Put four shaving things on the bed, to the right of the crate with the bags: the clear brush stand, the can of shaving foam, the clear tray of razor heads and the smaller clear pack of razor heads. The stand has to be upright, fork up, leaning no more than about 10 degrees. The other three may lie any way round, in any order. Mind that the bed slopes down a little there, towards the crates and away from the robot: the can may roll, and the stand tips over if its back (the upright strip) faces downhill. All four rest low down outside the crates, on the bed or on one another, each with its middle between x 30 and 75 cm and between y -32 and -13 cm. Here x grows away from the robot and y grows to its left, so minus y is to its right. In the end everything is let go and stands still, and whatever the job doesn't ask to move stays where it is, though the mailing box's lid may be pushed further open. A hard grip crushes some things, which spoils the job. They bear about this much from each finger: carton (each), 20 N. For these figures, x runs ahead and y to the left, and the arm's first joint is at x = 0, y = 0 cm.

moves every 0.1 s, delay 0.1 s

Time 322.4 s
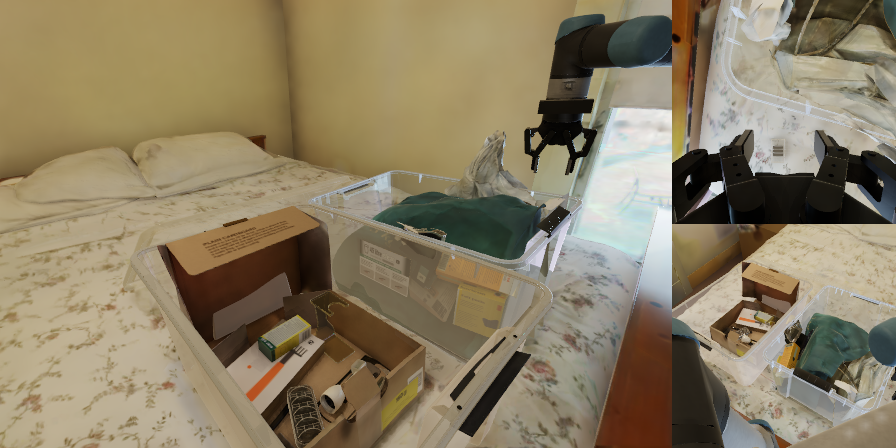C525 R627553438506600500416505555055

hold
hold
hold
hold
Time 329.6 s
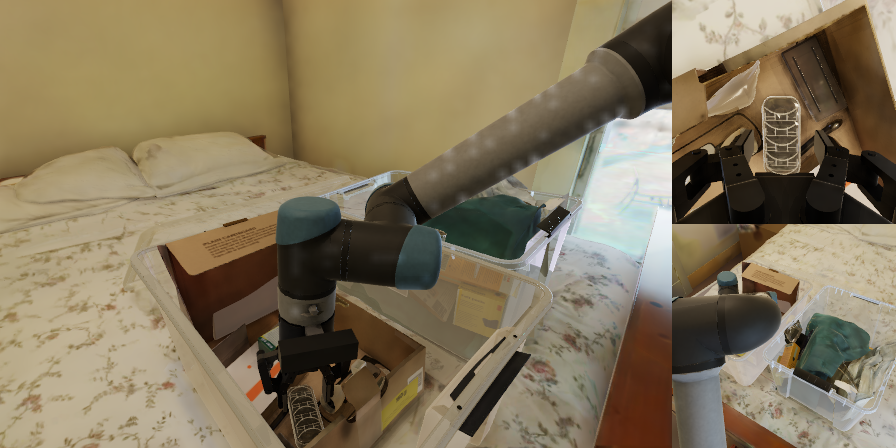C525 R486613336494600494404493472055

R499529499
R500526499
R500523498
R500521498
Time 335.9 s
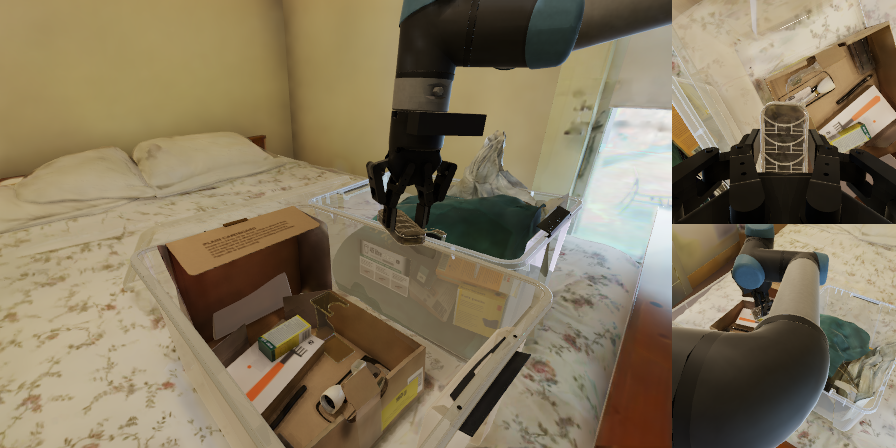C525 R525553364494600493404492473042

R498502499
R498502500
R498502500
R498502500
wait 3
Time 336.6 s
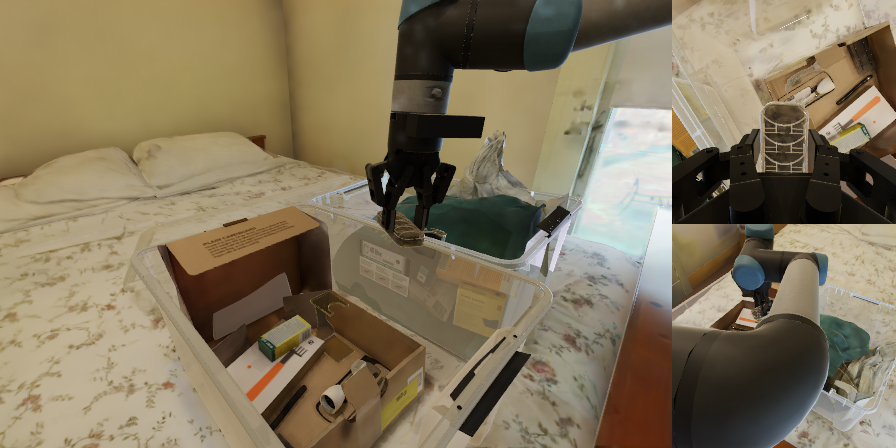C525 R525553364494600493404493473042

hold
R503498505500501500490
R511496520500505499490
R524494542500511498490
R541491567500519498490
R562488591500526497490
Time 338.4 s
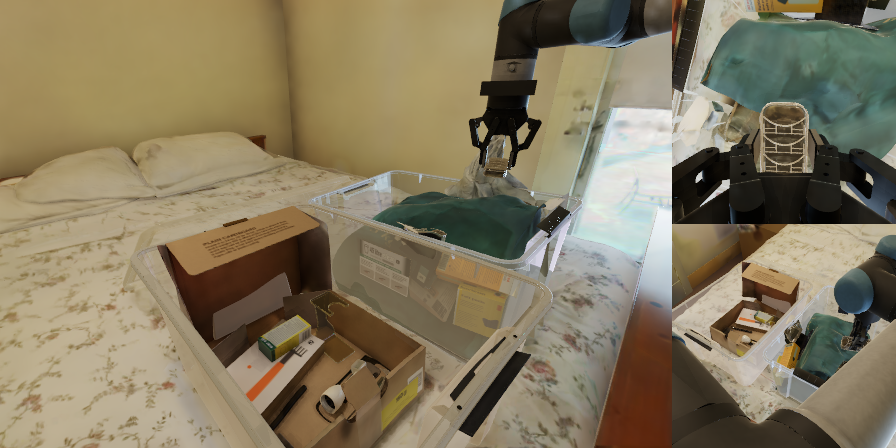C525 R590545426500600495415502553042

R604498517498533496490
R605499511497534496490
R599500505497533497490
R584501500497528497490
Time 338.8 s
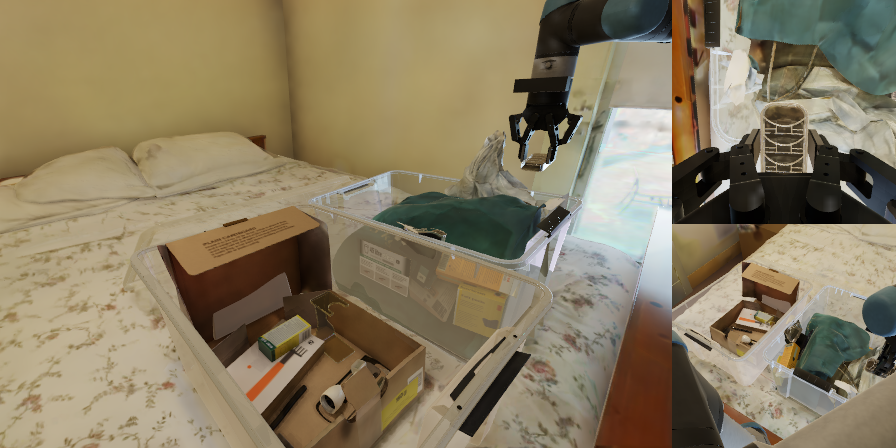C525 R618544432501600493435506576042

R562501497498521498490
R540501496499514498490
R524501496499508499490
R513501496499504499490
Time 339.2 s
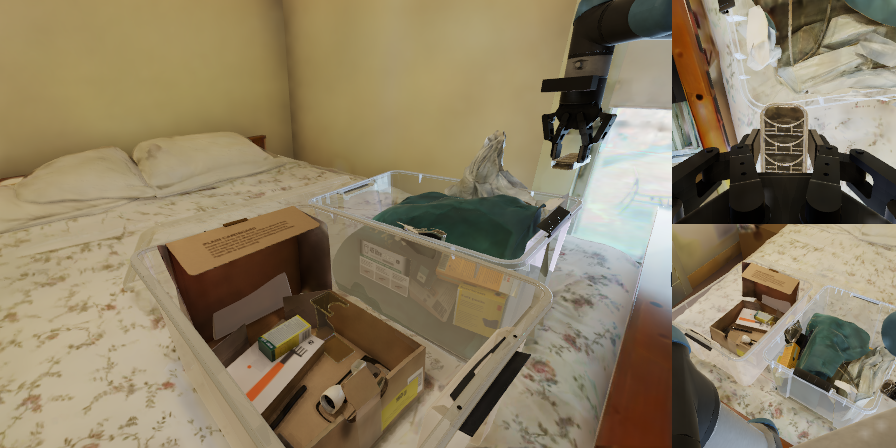C525 R632544432501600491449508586042

R507501497
R504501497
R502501497
R501501498
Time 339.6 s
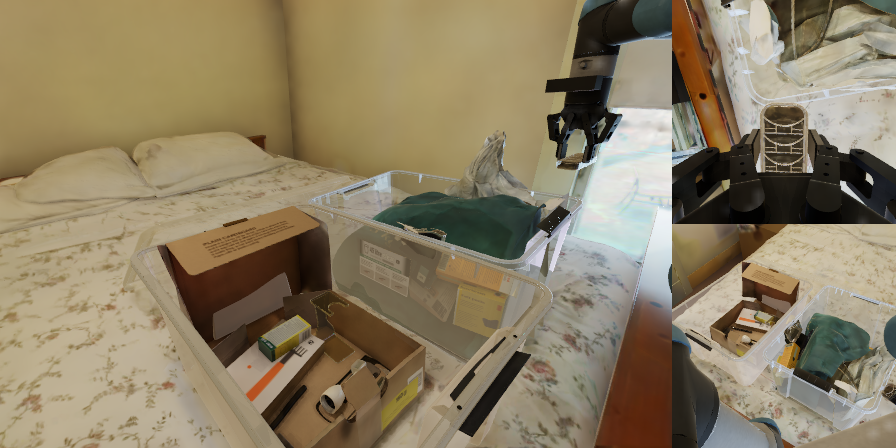C525 R634545431502600491450509586042

hold
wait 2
R500504506
R500515522
R500533544
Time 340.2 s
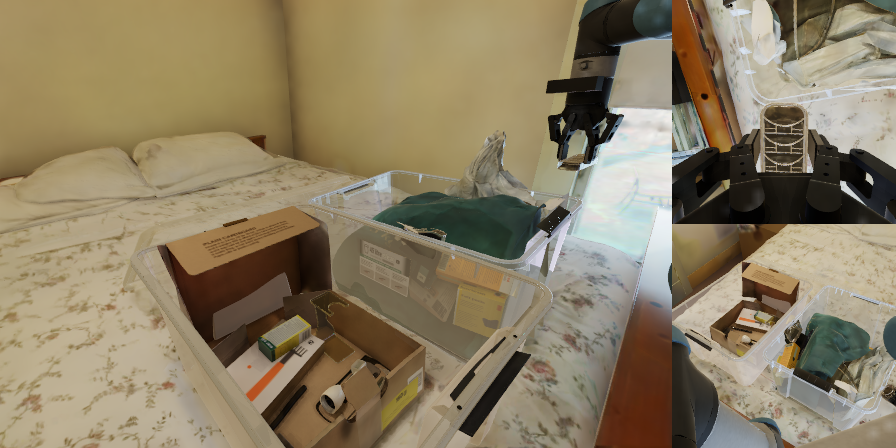C525 R634545431502600490450509586042

R500557569
R501582590
R501570575
R503589582
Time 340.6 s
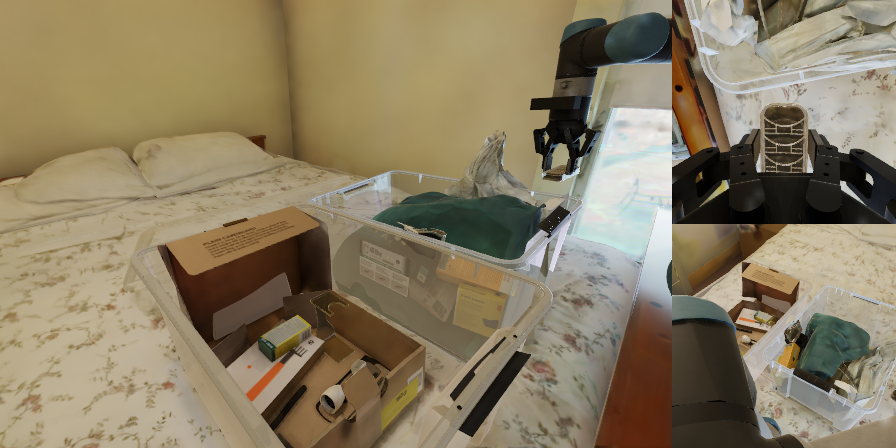C525 R634560448502599490451510586042

R505606583
R504588566
R505604566
R506613560
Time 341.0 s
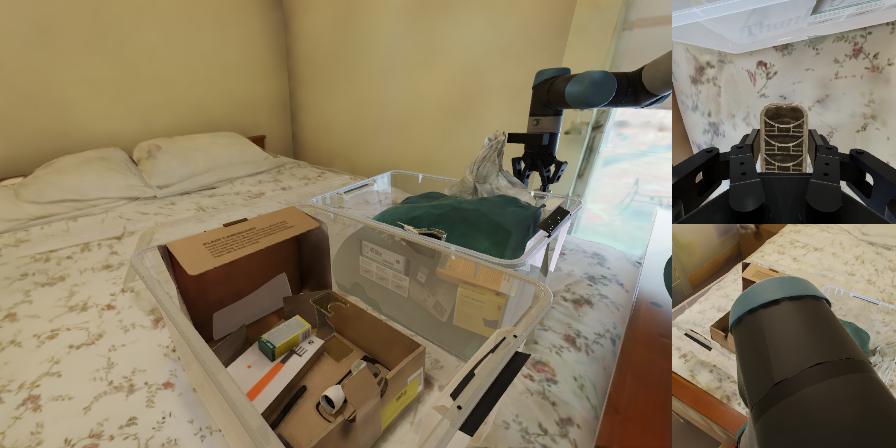C525 R635582465502599490451510586042

R505591546
R506595541
R505587533
R504573525
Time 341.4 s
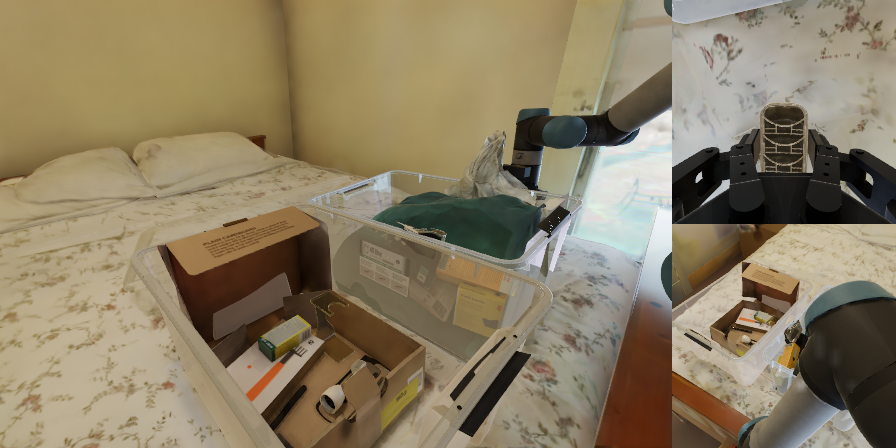C525 R636605476502599490451510586042

R503552518
R502532511
R501518507
R500509505
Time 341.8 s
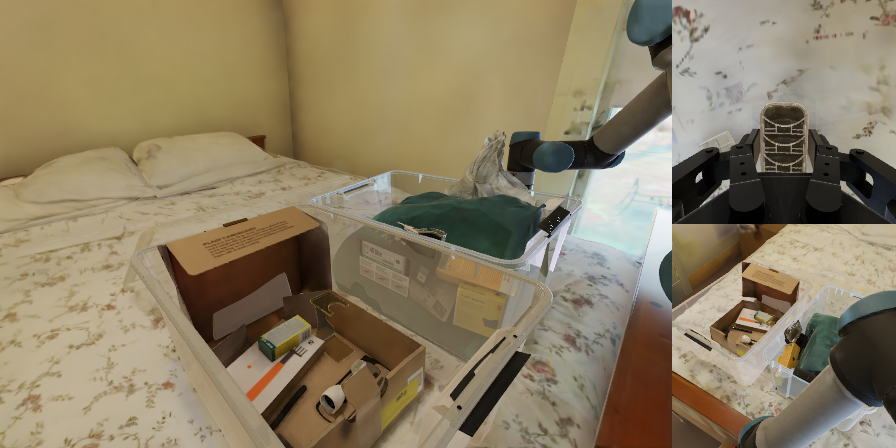C525 R637617480502599490451510586042

R500504504
R500502503
R500501503
hold
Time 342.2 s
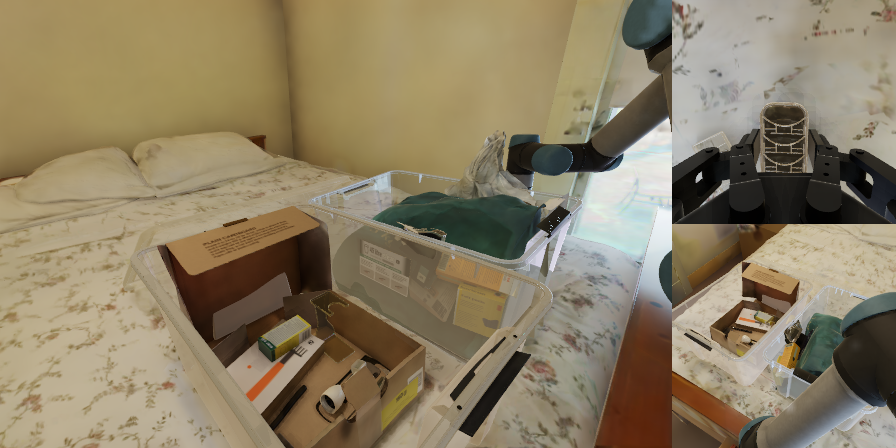C525 R637618480502599490450509586042

hold
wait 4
R500505498
R500510498
R500510498
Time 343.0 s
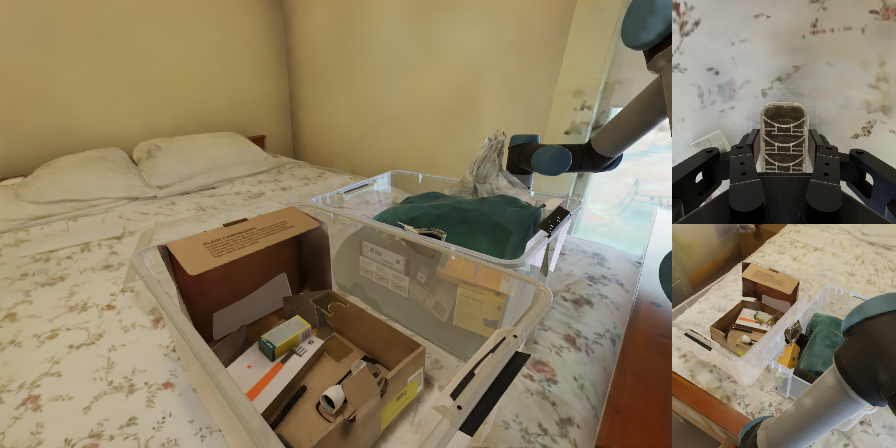C525 R637619481502600490450509586042

R500512498
R500511497
R500510497
R500508497
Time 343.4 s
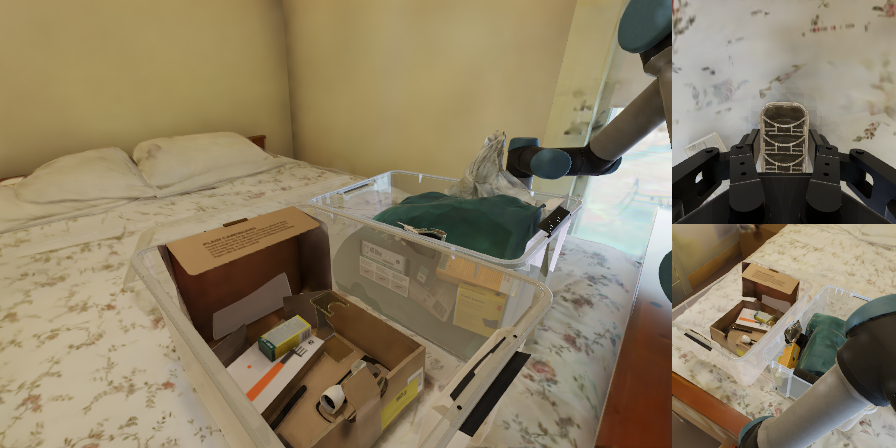C525 R637621481502600491450509586042

R500506498500500500521
R500505498500500500521
R500504498500500500521
R500503498500500500521
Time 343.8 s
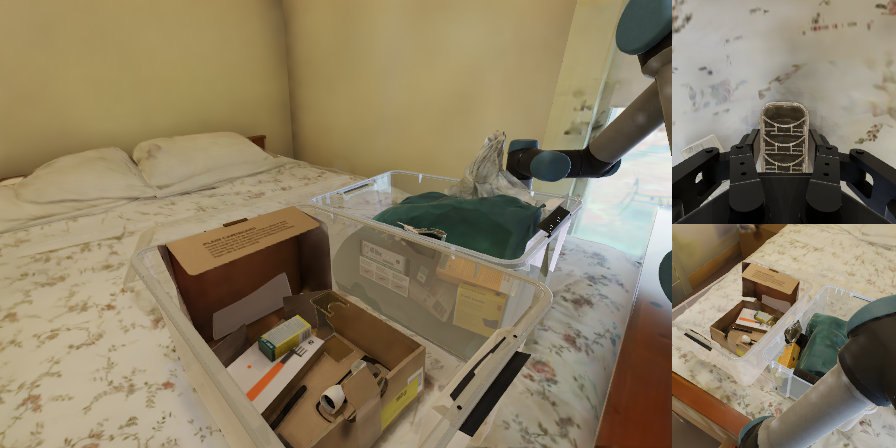C525 R637622481502600491450509586048

R500496498500500500515
R500489499
R500483500
R500478501
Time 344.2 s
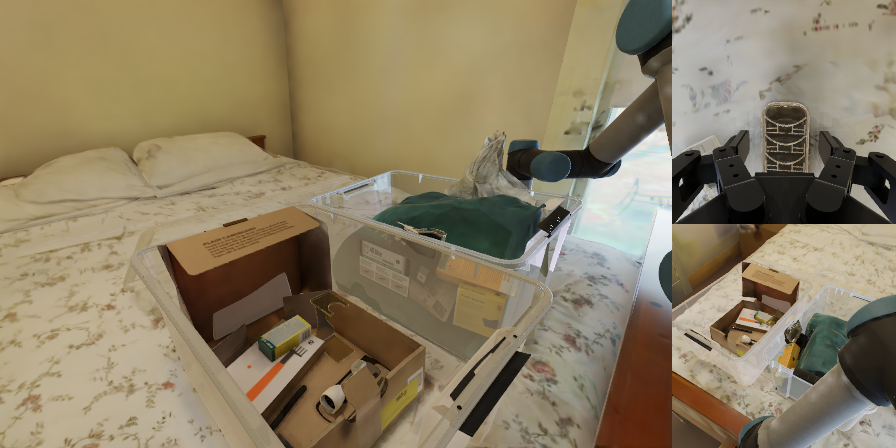C525 R637621480502600491450509586063

R500475502
R500474503
R500479503
R500485503
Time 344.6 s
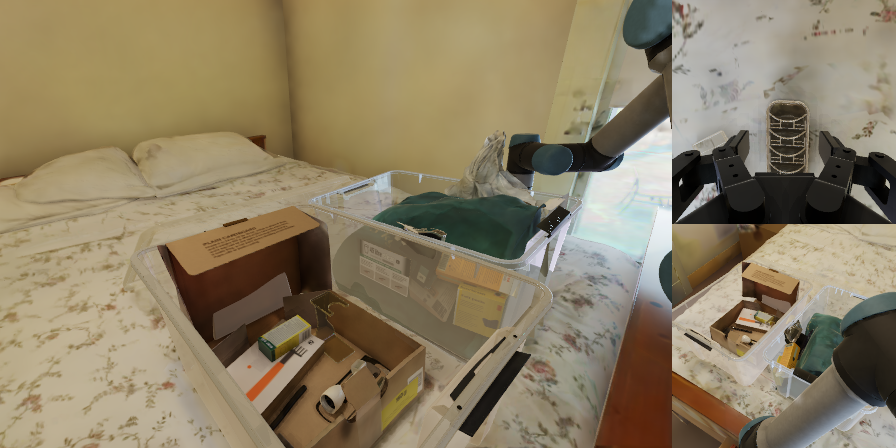C525 R637617480502600490450509586063

R500490502
R500493502
R500495502
R500495502
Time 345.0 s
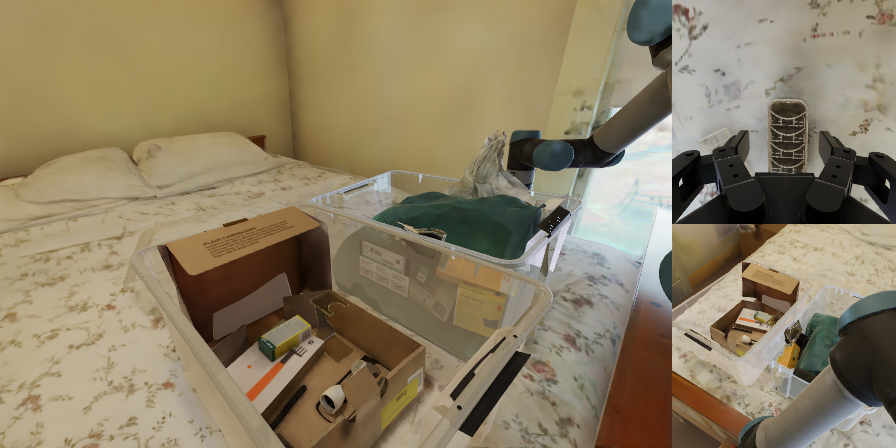C525 R637615480502600490450509586063

R500496502
R500497502
R500498501
hold
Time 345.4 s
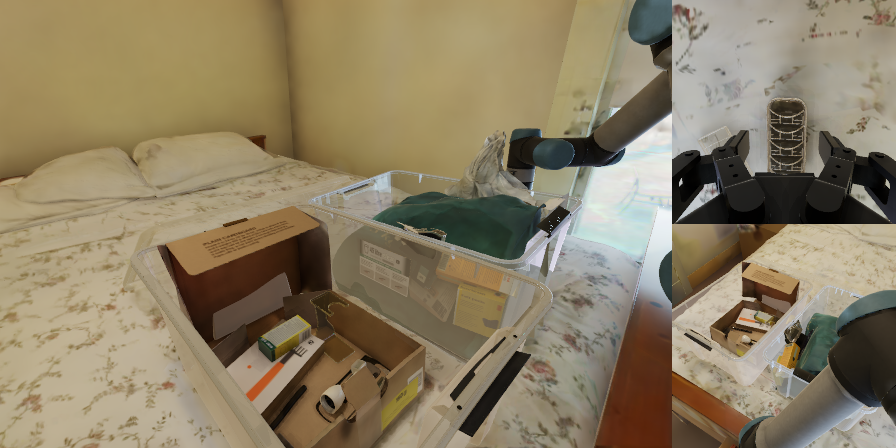C525 R637614481502600491450509586063

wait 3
R499495497
R497478490
R494453479
R491426463
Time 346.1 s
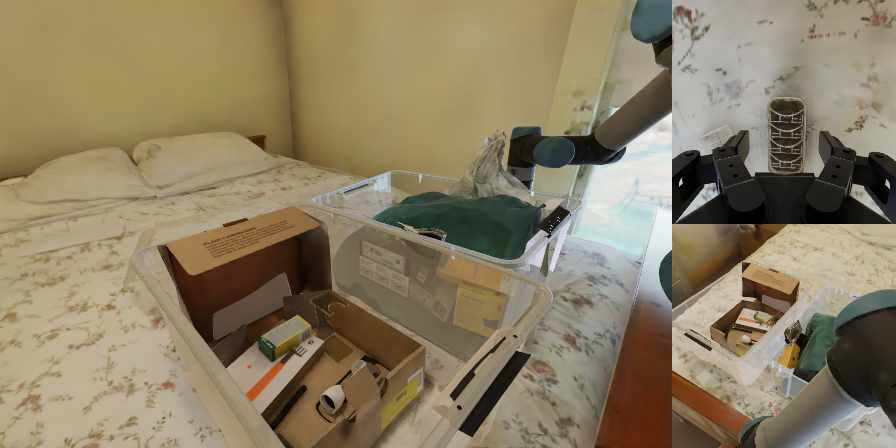C525 R637611480502600491450508586063

R488403444
R487387426
R490410437
R490409425
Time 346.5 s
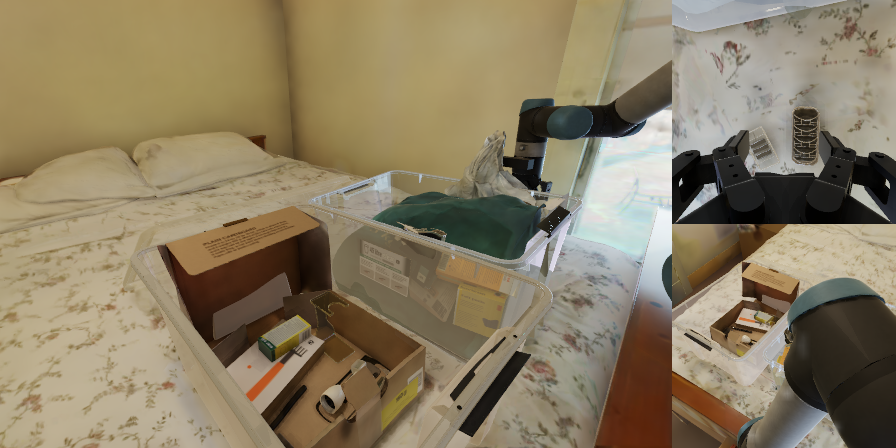C525 R634587467502600491450508586063

R491412415
R492413404
R494434422
R495442422
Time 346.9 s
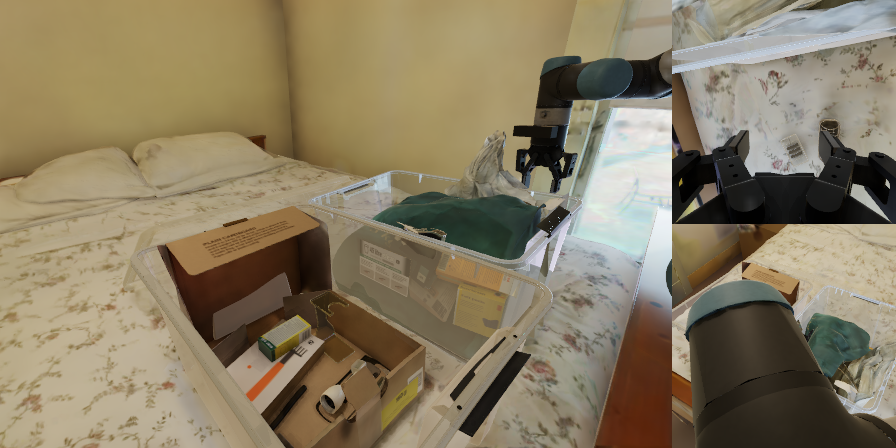C525 R633565448502600491450508586063

R496454430
R497465442
R498478459
R499488474
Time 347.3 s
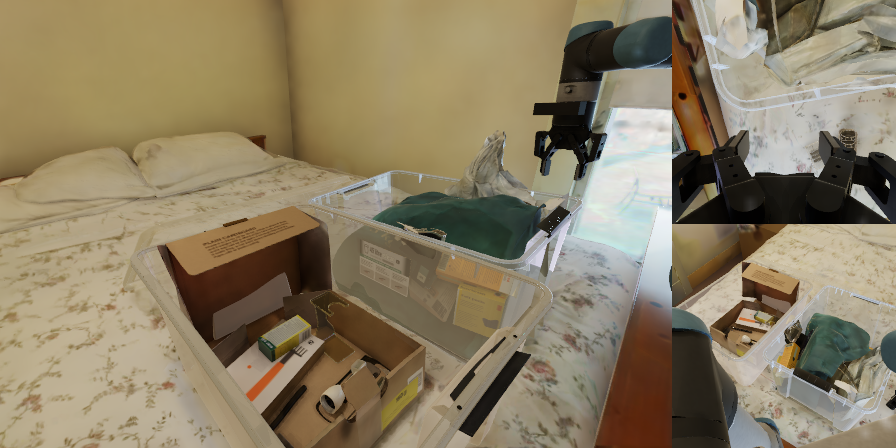C525 R632554433502600492450508586063

R499495486
R499499492
R499501495
R499502497
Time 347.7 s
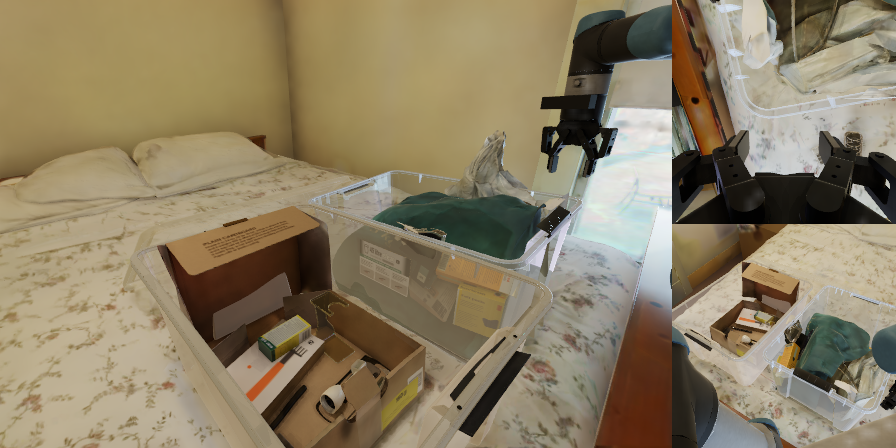C525 R632553430502600492450508586063

R499502498
R499502499
hold
hold
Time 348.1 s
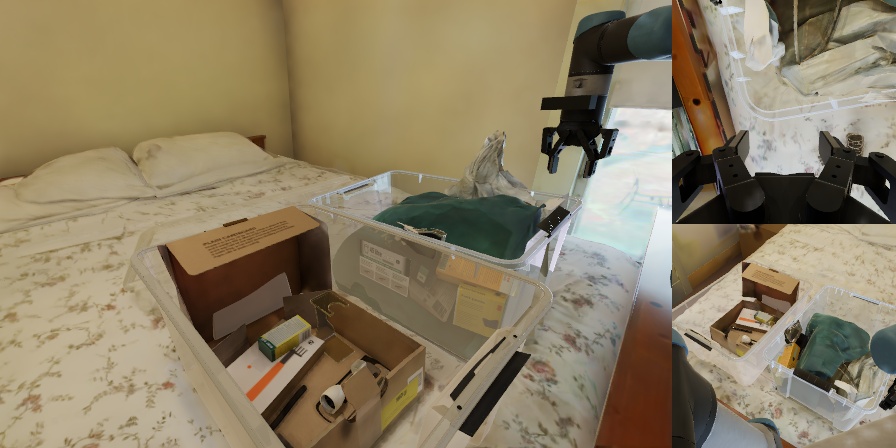C525 R632553429502600491450509586063

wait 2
R496499502500498501500
R482497506500492501500
R461494510500482501500
R433490514501470502500
R403488515501458502500
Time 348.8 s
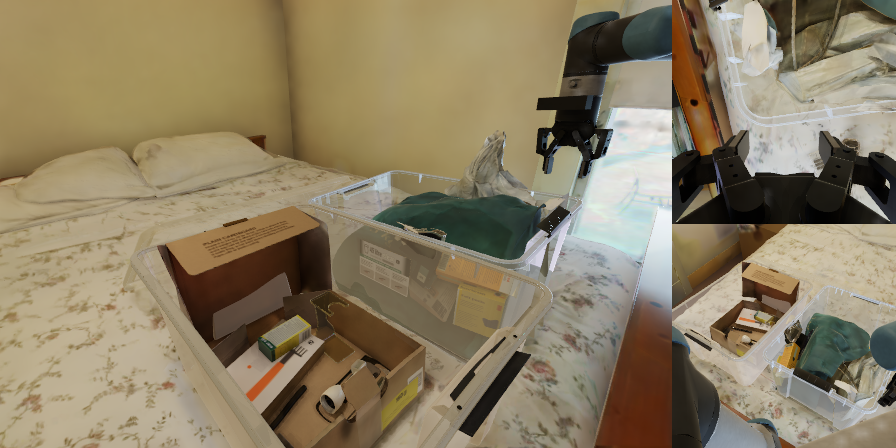C525 R626553430502600491443509582063

R373489509502447503500
R393491505502456503500
R373494493502450503500
R353498477502445504500
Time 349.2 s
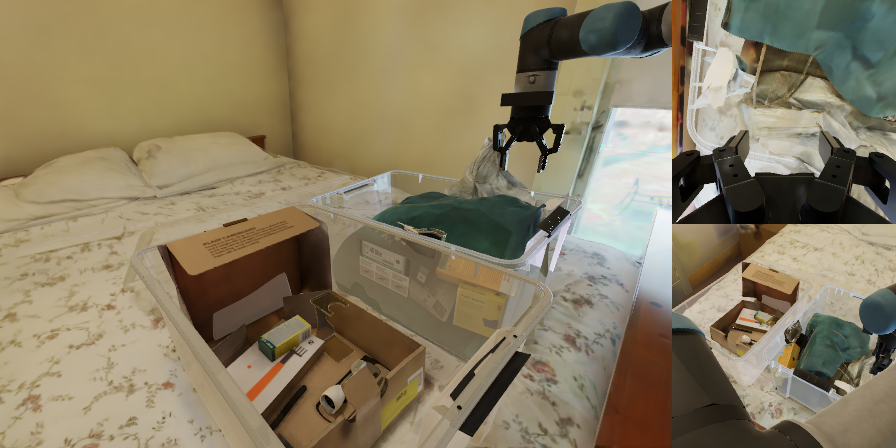C525 R603551433503600492418507557063

R380499477501455503500
R359503458501448503500
R395503465501462502500
R375508444501455503500
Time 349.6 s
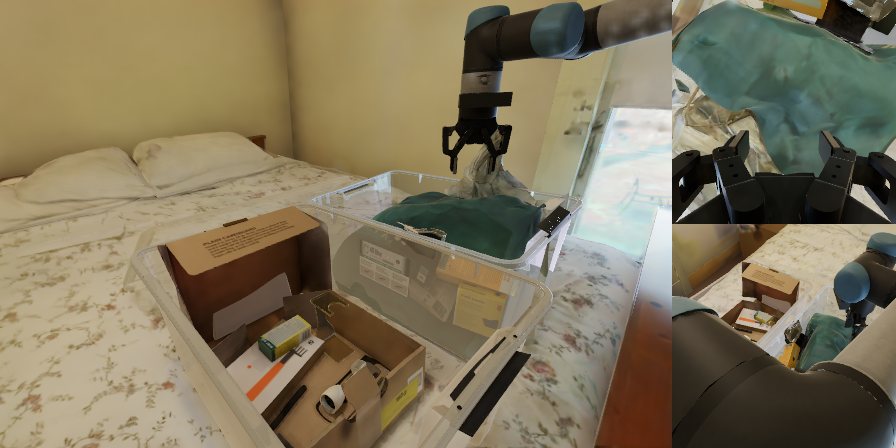C525 R568551426503600494401504515063

R406506454501466502500
R386511431500458503500
R414509445500468502500
R399513423500461503500
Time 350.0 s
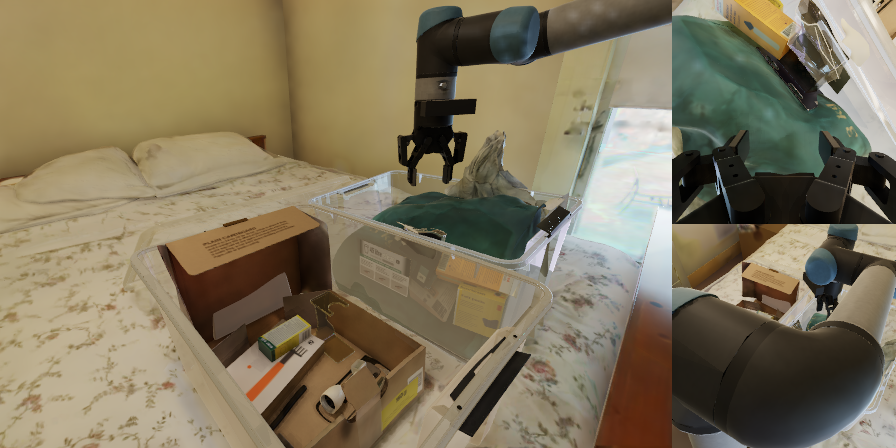C525 R542553412503600495401502483063

R394517406500458503500
R415514421500466503500
R417516413500465503500
R429515418500469502500
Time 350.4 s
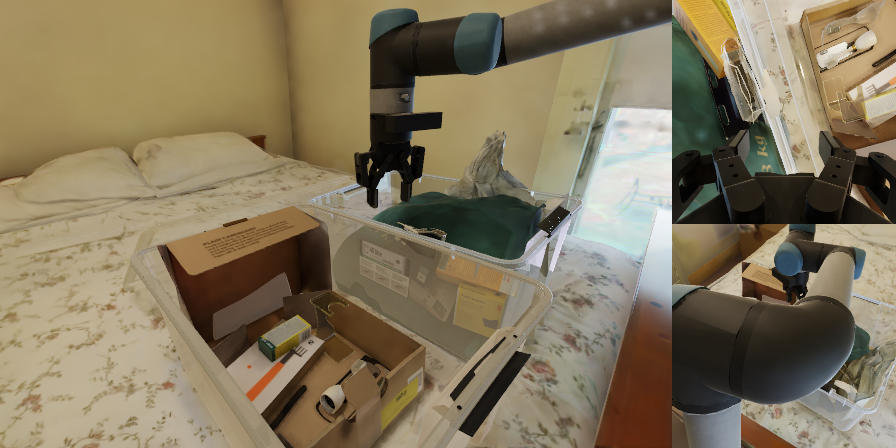C525 R522557395502600496410500457063

R443512431500475502500
R461508450501482501500
R476505469501489501500
R487502484501494501500
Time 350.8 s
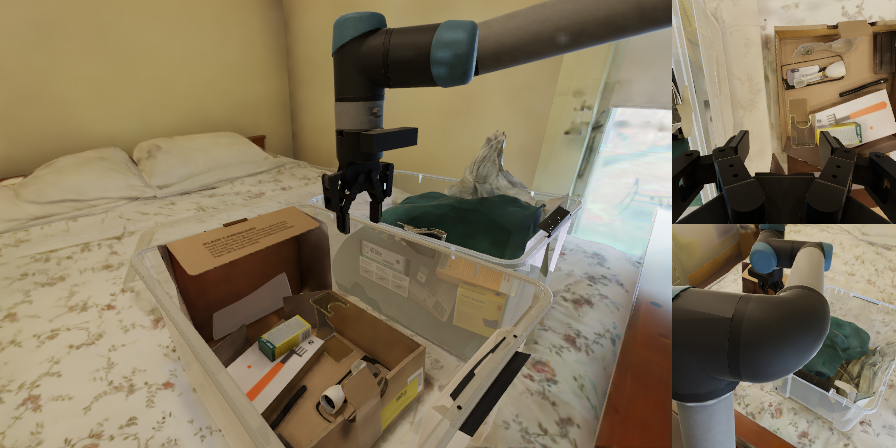C525 R508560377502600496422499437063

R493500493500497501500
R496499498
R497499500
R498499501
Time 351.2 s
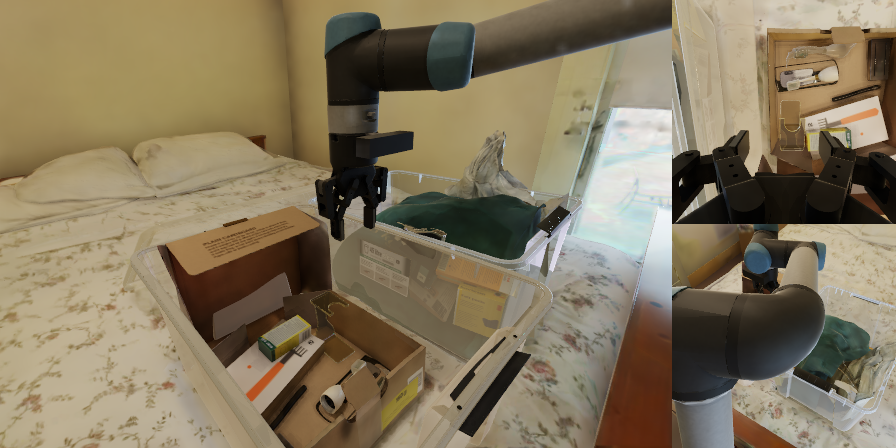C525 R506560375502600496424499436063

hold
hold
hold
R492518505
R475559515
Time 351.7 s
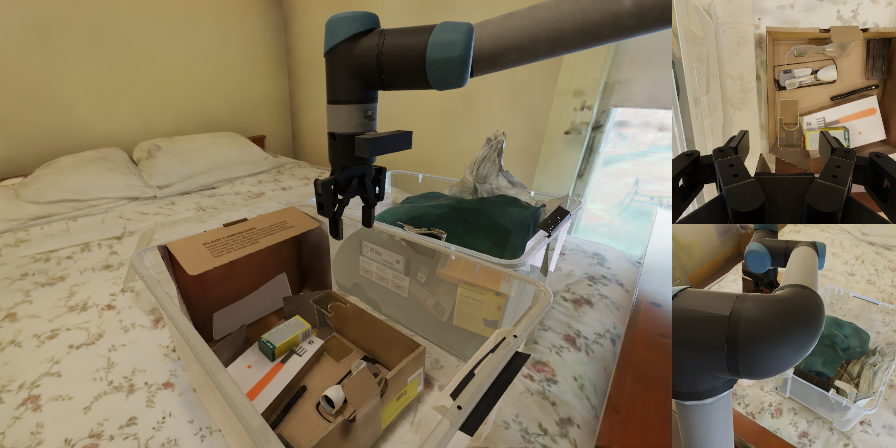C525 R506561375501600496424498435063

R462599523
R460610524
R470590519
R482561512
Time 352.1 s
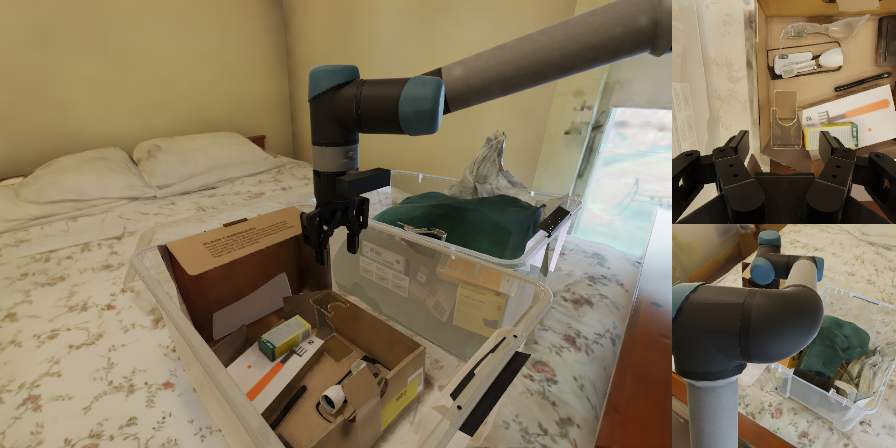C525 R497582380501600496424498435063

R491534507
R496517504
R499508502
R500503501
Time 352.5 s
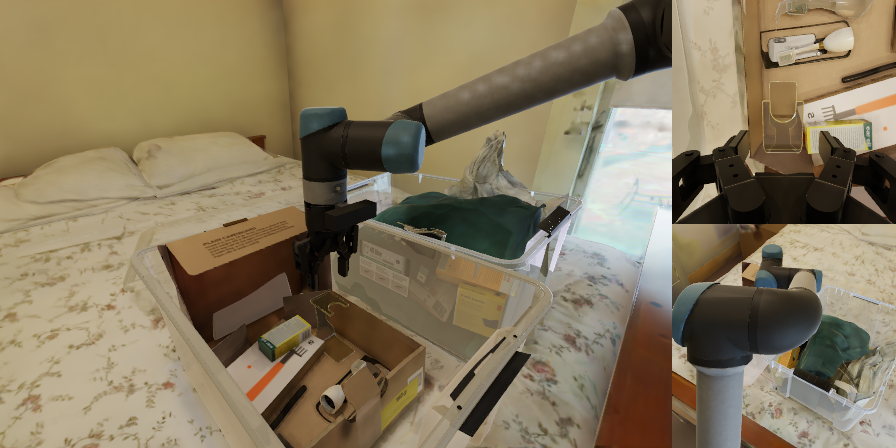C525 R495590382501600496424498435063

hold
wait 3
R501506500
R501512500
R501517500
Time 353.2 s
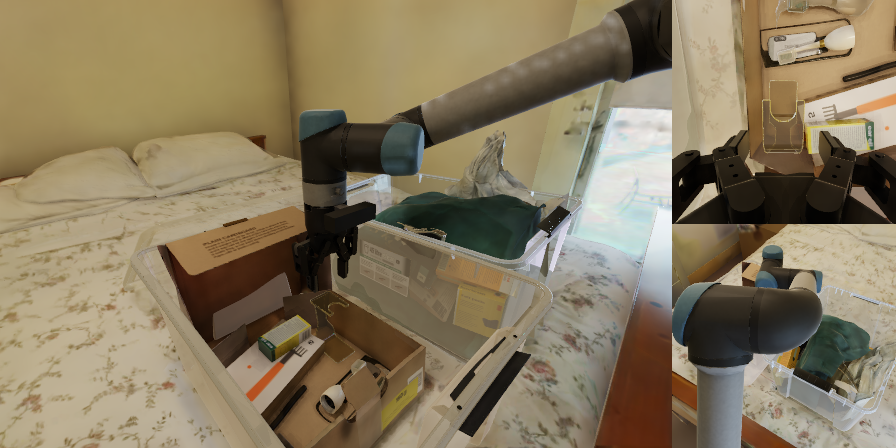C525 R495591382501600496424498435063

R501522499
R501520499
R501521499
R501522499
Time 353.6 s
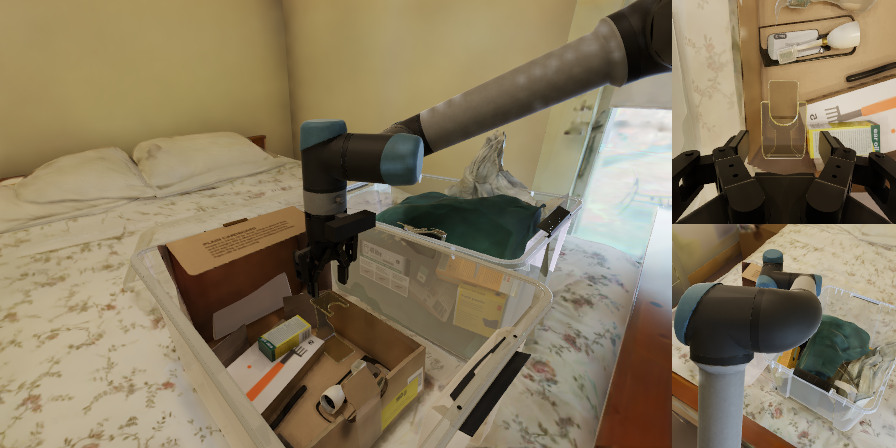C525 R495595382501600496424498435063

R501523499
R501525498
R501521498
R501519498
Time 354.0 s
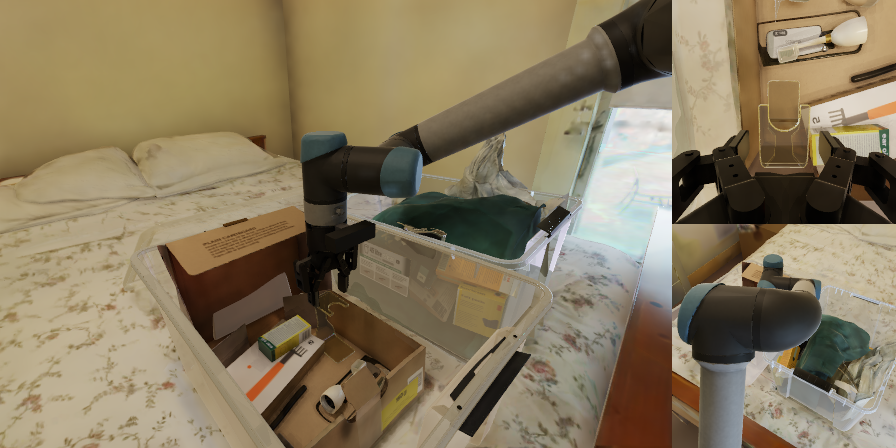C525 R495600382501600496424498435063

R501516498
R501513498
R501510498
R501507498
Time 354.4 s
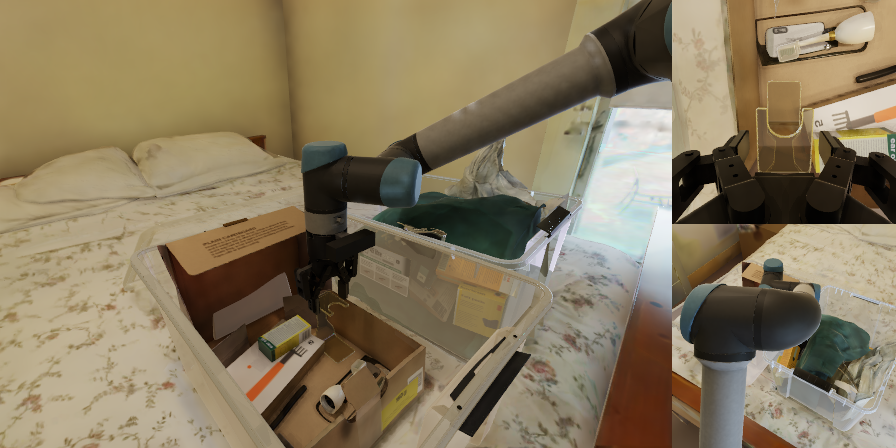C525 R495604382501600496424498435063

R501505498
R501503498500500499460
R500502498500500499460
R500501499500500499460
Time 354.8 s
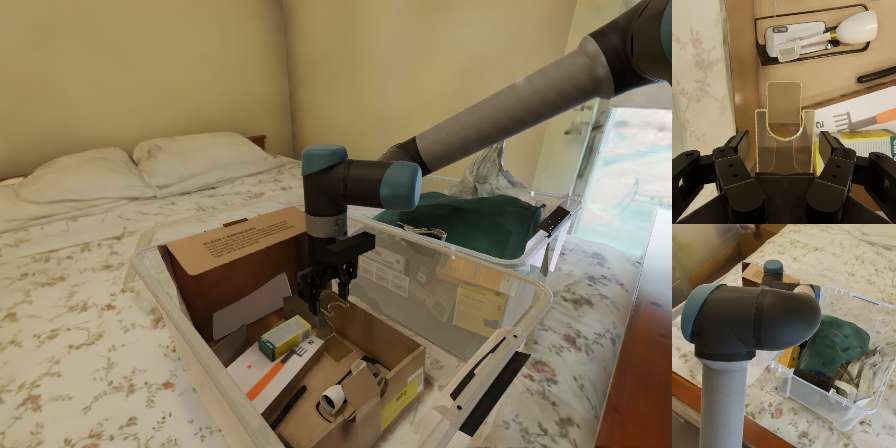C525 R495605382501600496424499435062

R500500499500500500460
R500499500500500500460
R500499500500500500460
R500499500500500500460
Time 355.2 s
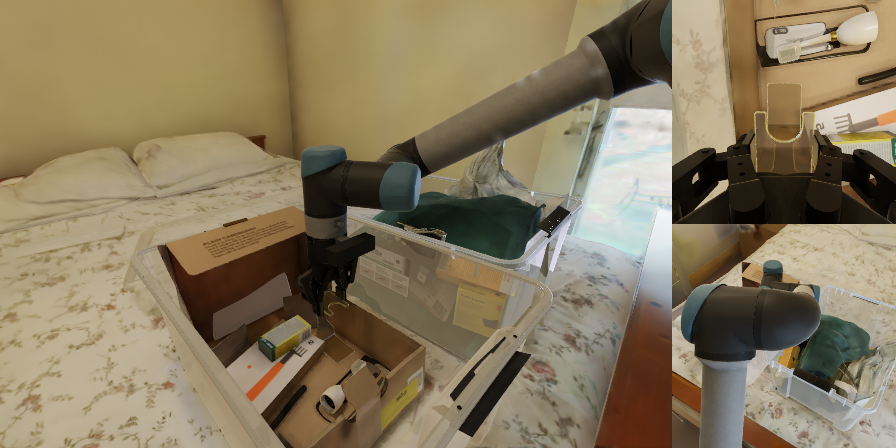C525 R495605382502600496424499435046

R500499500500500500460
R500493500
R499487500
R499481501
R499476501
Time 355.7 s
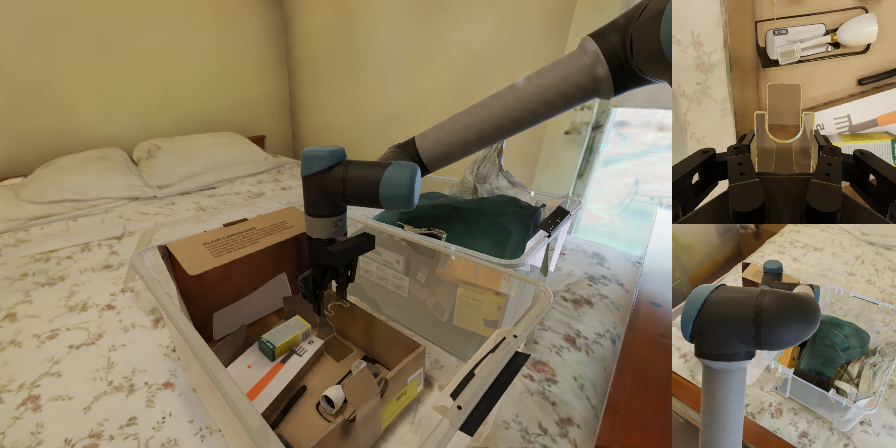C525 R495604381502600496424499435046

R499473502
R499471502
R498470502
R498471502
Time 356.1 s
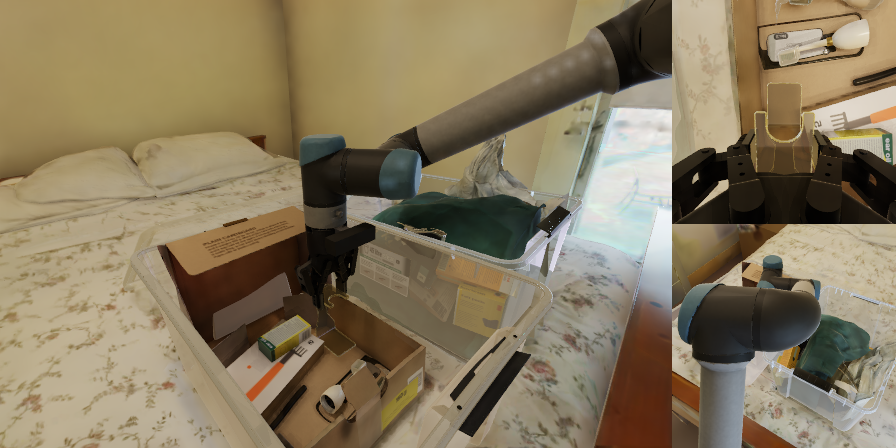C525 R495599381503600496424499435046

R498471502
R498471502
R498470503
R498470503
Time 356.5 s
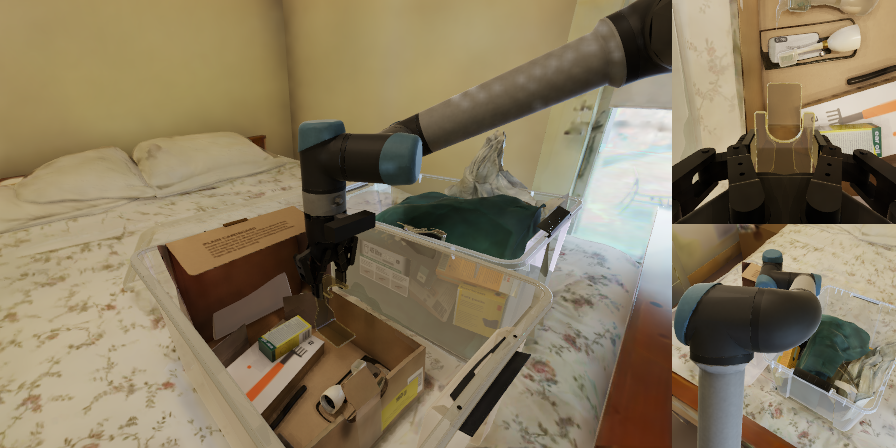C525 R495593382503600496424499435046

R499470503
R499470503
R499470503
R499470503
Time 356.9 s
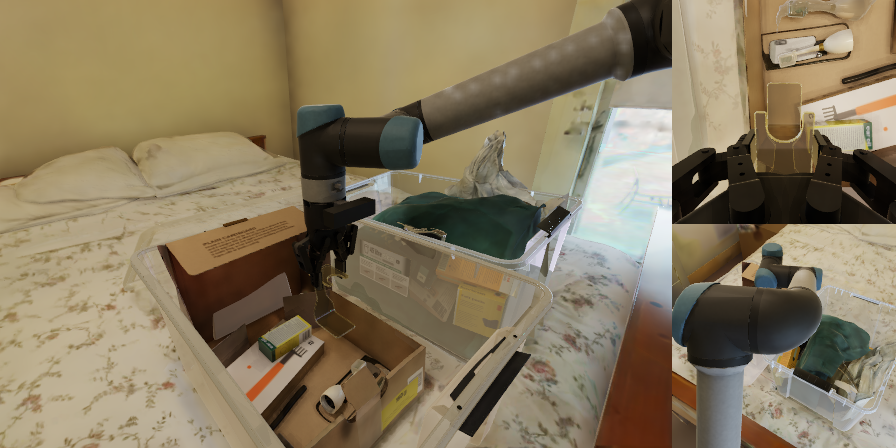C525 R495587382503600496424499435046

R499475503
R499481503
R499487503
R499491502
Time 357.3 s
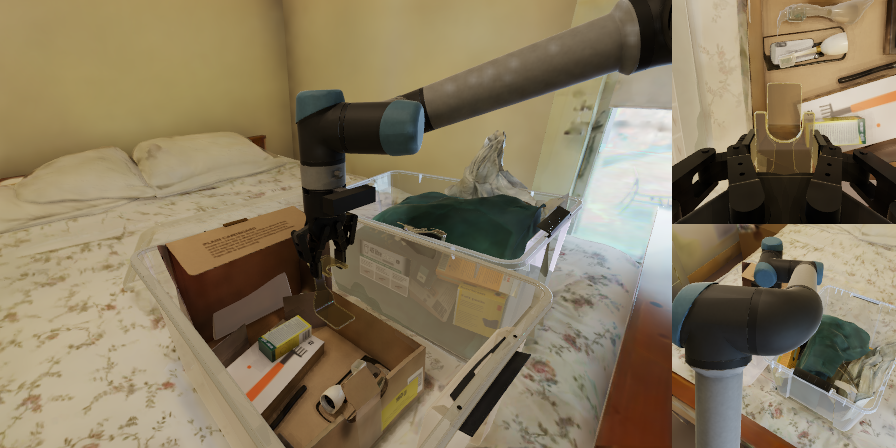C525 R495583382503600496424499435046

R499493502
R499494502
R499496502
R500498501
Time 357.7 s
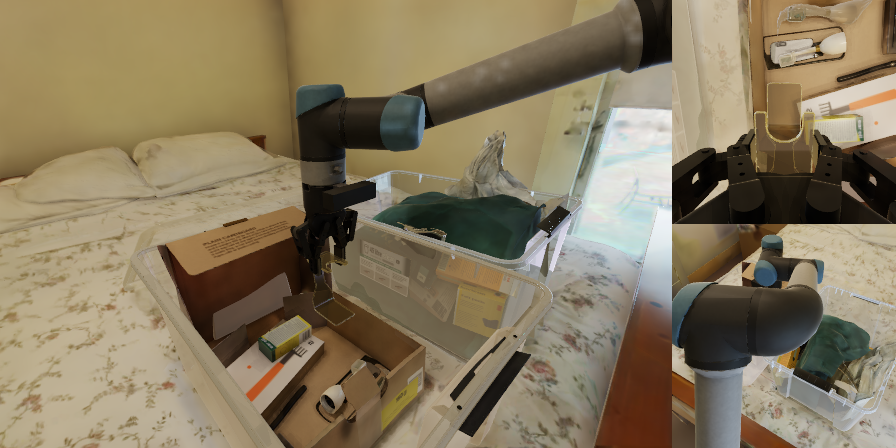C525 R495581382502600496424499435046

hold
hold
hold
hold
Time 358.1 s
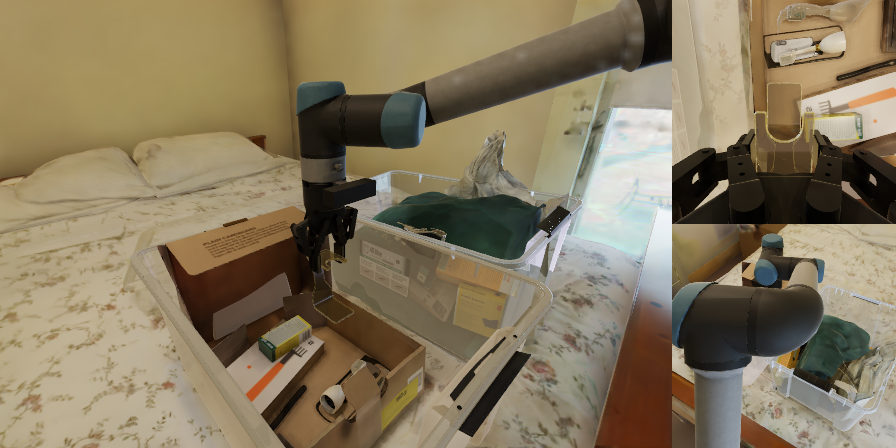C525 R495581382502600496424499435046

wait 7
R505486498
R521449494
R543404487
R567367479
R560385481
R568385477
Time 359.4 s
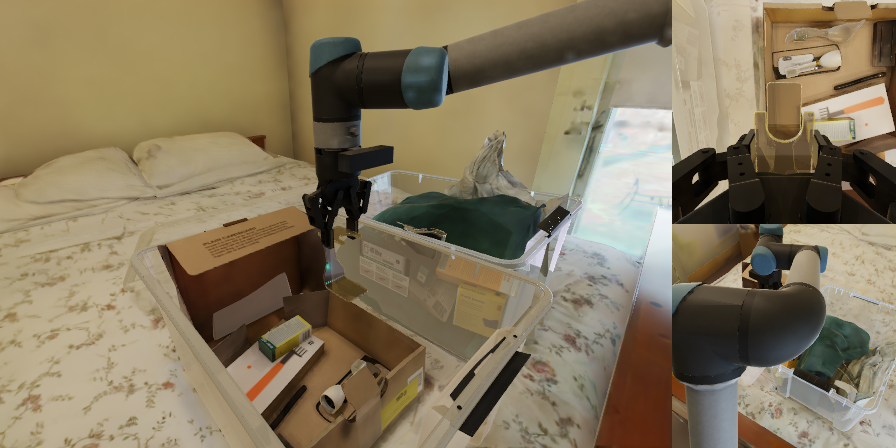C525 R505558379502600496424499435046

R560407480
R545434485
R530457490
R517477495
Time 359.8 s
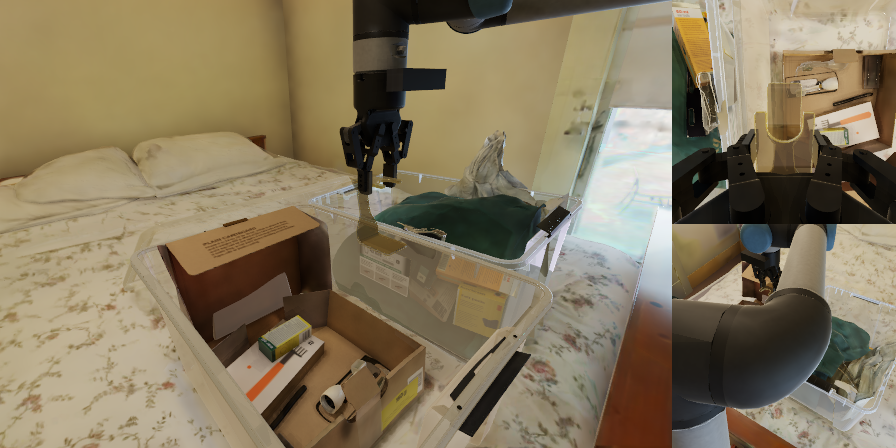C525 R518538375502600496424499435046

R509488498
R505494499
R503497500
R502498500
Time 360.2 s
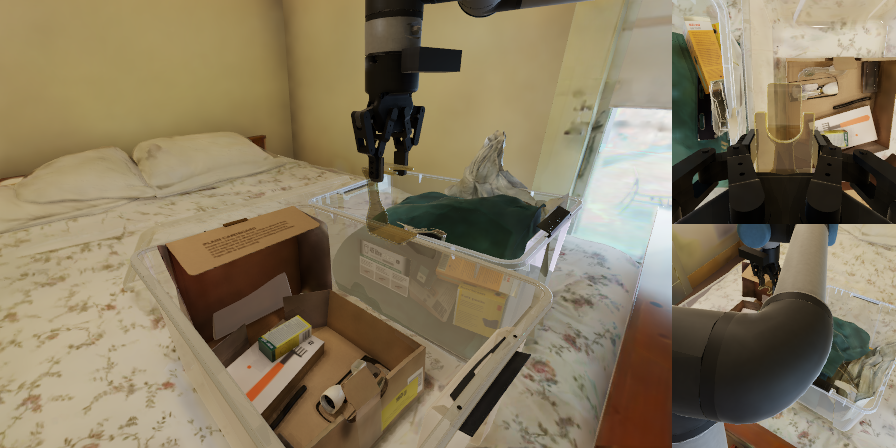C525 R520535374502600496424499435046

hold
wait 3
R501500503500501500490
R506499512501505500490
R514497525501512500490
